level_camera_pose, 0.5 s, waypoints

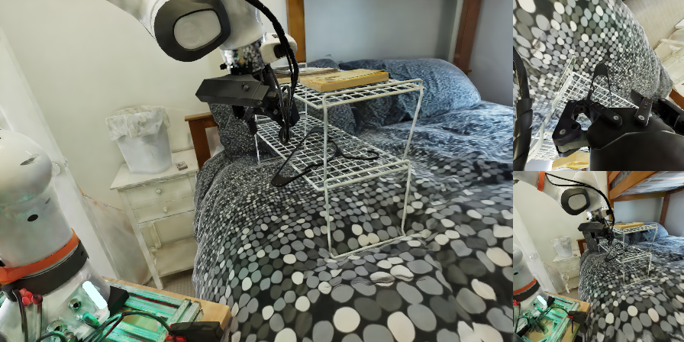R 5 208 601, 14 95 27, -81 -5 59, 88. Camera 475, -6 43 90, 99 13 0
R501552400514595527419495559088

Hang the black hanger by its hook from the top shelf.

R504555399517594530420495560088
